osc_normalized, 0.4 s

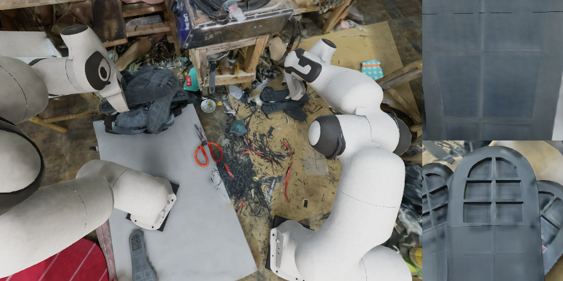R 701 -144 87, -20 21 -96, 93 35 -12, 77. L 300 519 279, -15 -9 -98, -72 -67 17, 77. Camera 41 66 922, 30 10 -95, 30 -95 0

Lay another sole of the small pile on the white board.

[-0.017, 0.027, -0.112, -0.001, -0.021, 0.016, -1.00, 0.002, -0.002, 0.151, 0.000, 0.000, 0.000, -0.99]
